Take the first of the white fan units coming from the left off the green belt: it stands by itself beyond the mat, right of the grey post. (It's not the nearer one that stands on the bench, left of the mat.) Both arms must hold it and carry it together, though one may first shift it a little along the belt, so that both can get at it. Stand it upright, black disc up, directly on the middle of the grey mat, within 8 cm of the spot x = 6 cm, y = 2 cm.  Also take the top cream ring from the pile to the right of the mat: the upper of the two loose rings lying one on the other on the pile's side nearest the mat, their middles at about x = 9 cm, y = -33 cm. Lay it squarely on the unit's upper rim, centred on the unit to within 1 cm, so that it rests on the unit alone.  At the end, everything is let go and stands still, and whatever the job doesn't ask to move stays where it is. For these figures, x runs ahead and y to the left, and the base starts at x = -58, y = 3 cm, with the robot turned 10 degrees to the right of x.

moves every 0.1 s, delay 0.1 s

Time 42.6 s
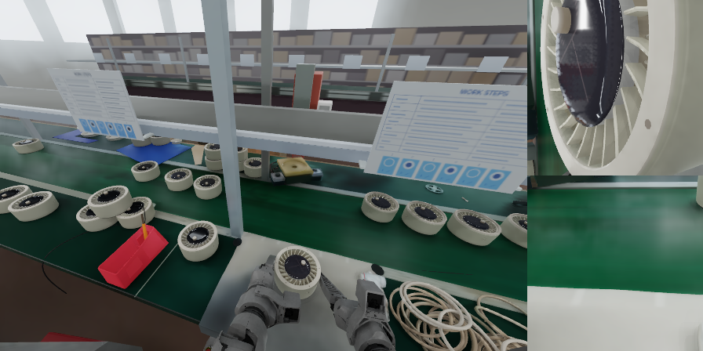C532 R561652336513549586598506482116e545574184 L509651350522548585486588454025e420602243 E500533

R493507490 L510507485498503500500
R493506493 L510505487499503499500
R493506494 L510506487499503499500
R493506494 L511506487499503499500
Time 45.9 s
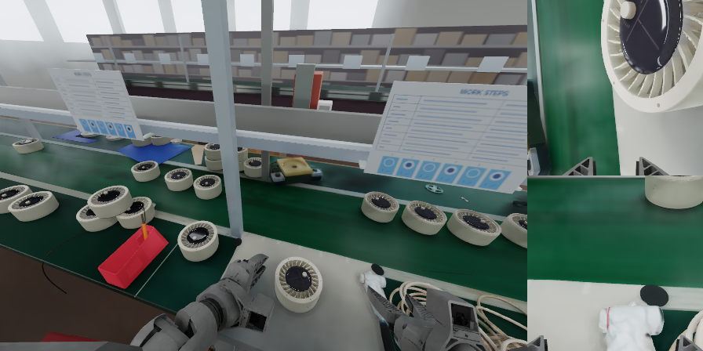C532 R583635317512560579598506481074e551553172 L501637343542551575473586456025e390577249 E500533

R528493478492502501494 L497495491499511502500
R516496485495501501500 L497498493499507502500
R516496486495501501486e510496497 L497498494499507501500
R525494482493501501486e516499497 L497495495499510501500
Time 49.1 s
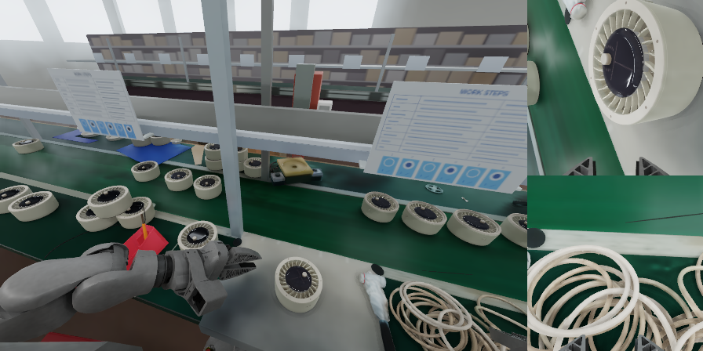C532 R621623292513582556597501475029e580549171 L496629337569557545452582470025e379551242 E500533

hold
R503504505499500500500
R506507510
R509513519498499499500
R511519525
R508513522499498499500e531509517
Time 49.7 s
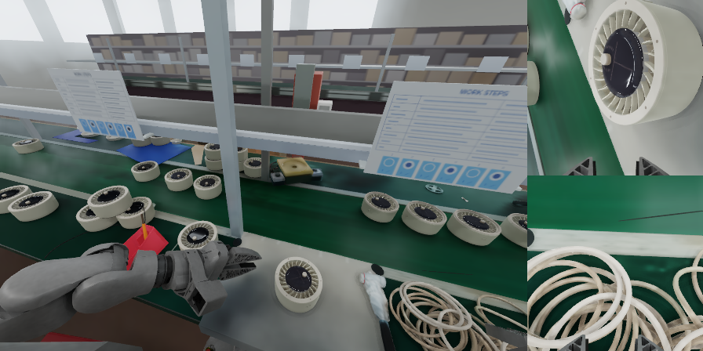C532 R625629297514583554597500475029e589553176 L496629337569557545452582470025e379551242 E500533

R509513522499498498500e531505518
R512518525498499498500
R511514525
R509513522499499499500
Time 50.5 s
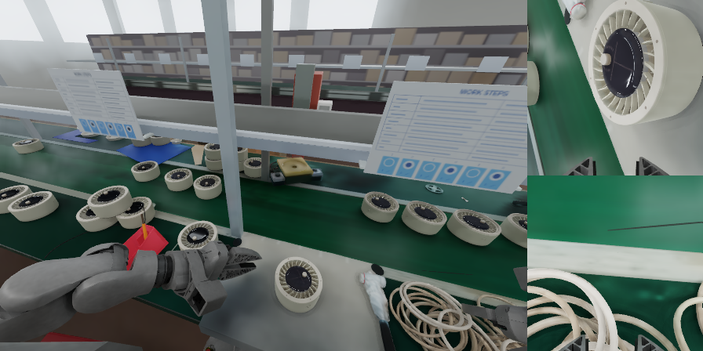C532 R632640311515585551597496477029e606561190 L496629337569557545452582470025e379551242 E500533

R503508506
R502507506
R501505505
R500504505
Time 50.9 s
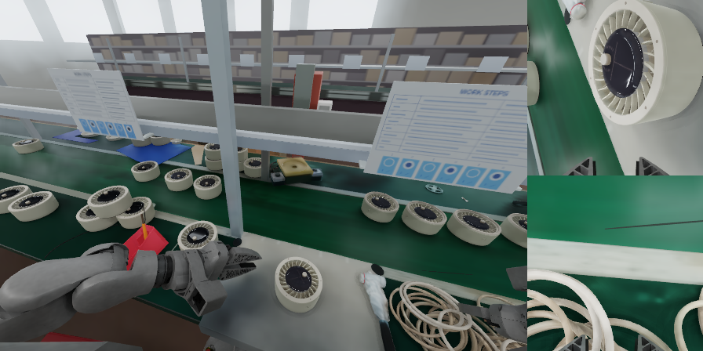C532 R633643312516585550597496476029e607562192 L496629337569557545452582470025e379551242 E500533

R500503504
R500503504
R500504503
R500504503
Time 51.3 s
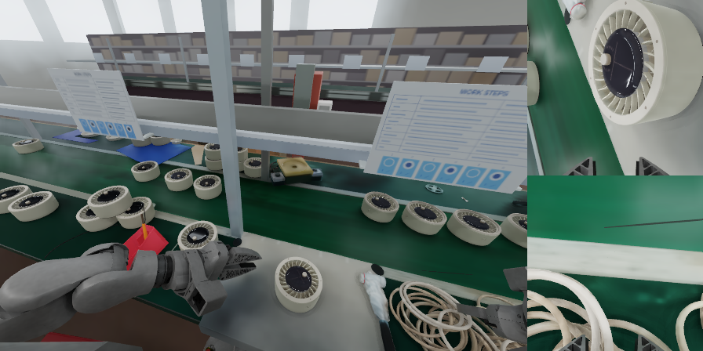C532 R633645313516585550597496477029e608562192 L496629337569557545452582470025e379551242 E500533

R500502503
R499500503
R499500502
R499500502
R499500502
R499500502
hold
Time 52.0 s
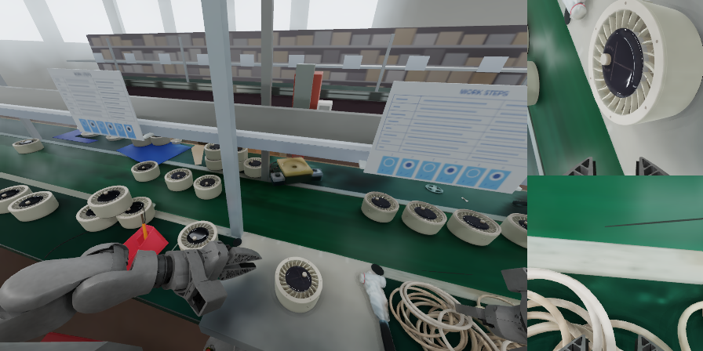C532 R633646313516585551597496477029e608562192 L496629337569557545452582470025e379551242 E500533

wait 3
R500499500500499499494
R500498501500499499494
R499499500500500500474
R500499499500500500477
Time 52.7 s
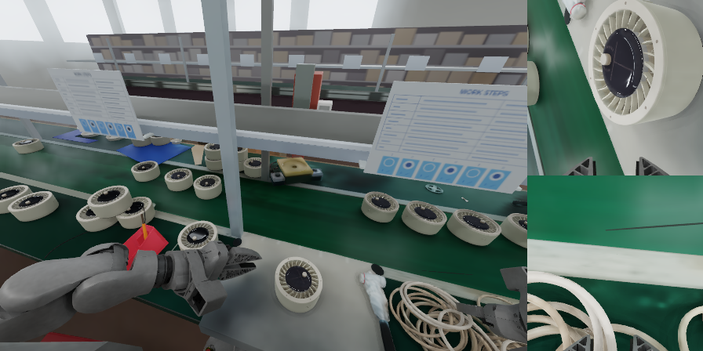C532 R633645314516584551597495477006e608562192 L496629337569557545452582470025e379551242 E500533

R501499499500500500495
hold
hold
hold
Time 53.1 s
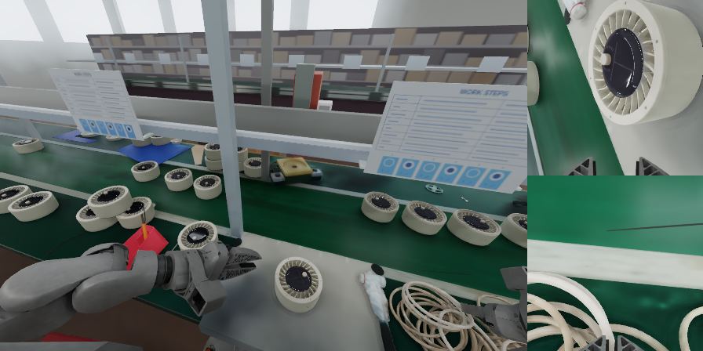C532 R633645314516584551597495477003e608562192 L496629337569557545452582470025e379551242 E500533

R500498500
R500495501
R499491502
R500488502
R500486504
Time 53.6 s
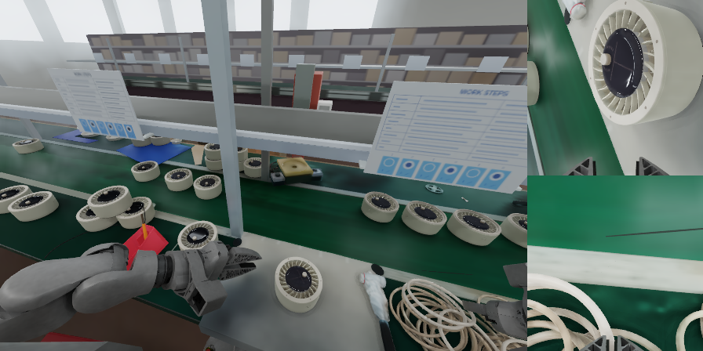C532 R634641315516584552597496477003e609562193 L496629337569557545452582470025e379551242 E500533

R499484505
R499490503
R500498501
hold
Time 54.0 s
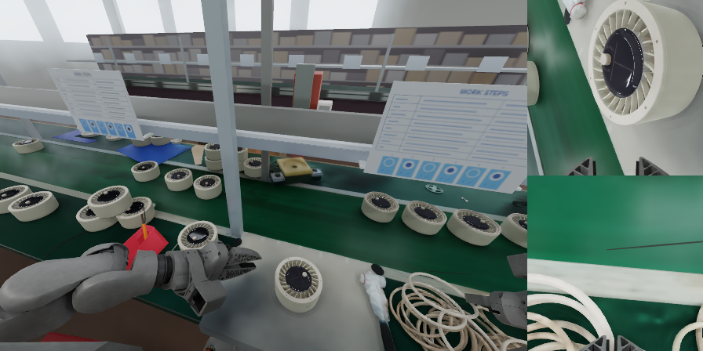C532 R633637316516584552597496477003e610561194 L496629337569557545452582470025e379551242 E500533

hold
R494500501
R487499502500498500497
R474498506502496501497
R467497507502495501497
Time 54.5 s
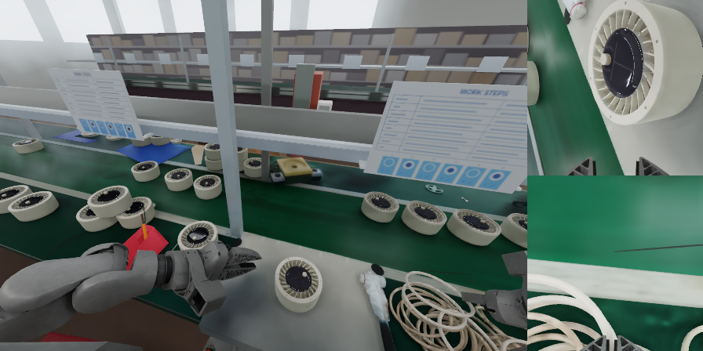C532 R628637317514584552598496480003e610562194 L496629337569557545452582470025e379551242 E500533

R476496507502497500497
R476496508503497501497
R469496510503496501497
R465495511504495501497
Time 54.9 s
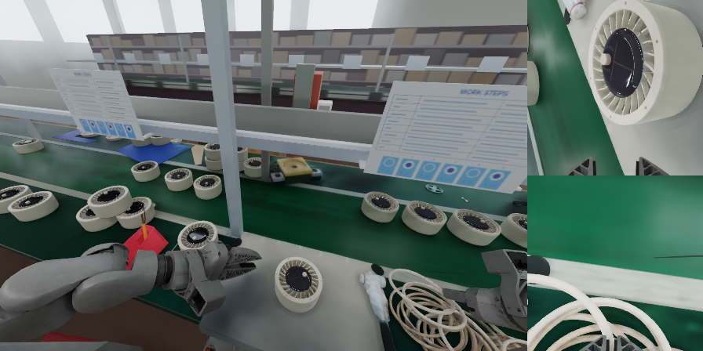C532 R617636320511582556599497485003e609563194 L496629337569557545452582470025e379551242 E500533

R477495508503497501497
R477495508502497501497e501500501
R469495510503496501497
R464495511504495501497
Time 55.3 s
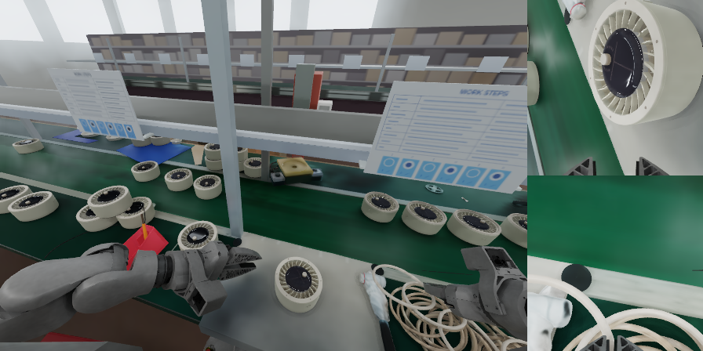C532 R605634323506581559600499491003e608564194 L496629337569557545452582470025e379551242 E500533

R479496508503497500497
R479496508502497500497
R471497510503496500497
R464497512504495501497
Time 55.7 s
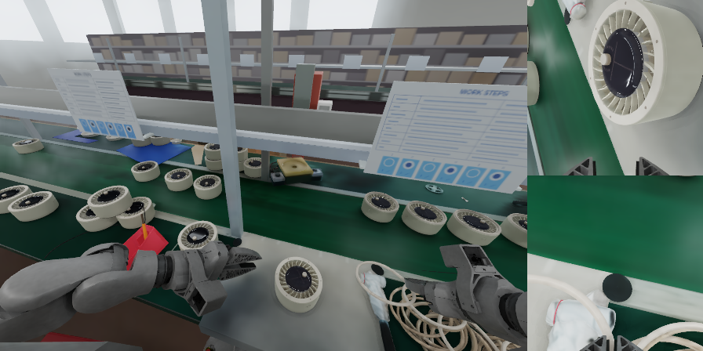C532 R593634326502579562600500496003e608566195 L496629337569557545452582470025e379551242 E500533

R479497509503497500497
R480498509503497500497
R471502510503496500497
R466502512504496501497e506505512
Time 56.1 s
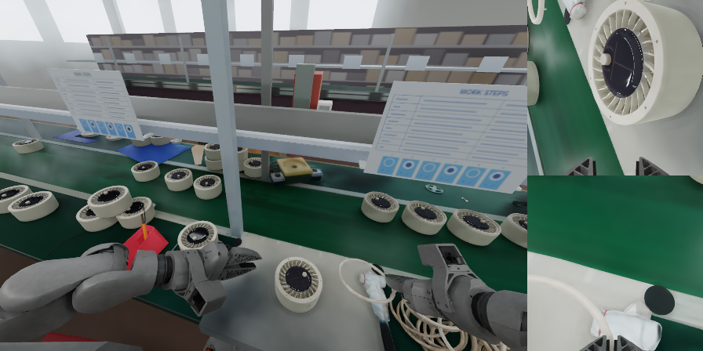C532 R582635328498577564600501501003e608568197 L496629337569557545452582470025e379551242 E500533

R480498510503498500497e507501508
R480500509502497500497
R470505509503495501498
R467505512504495500498
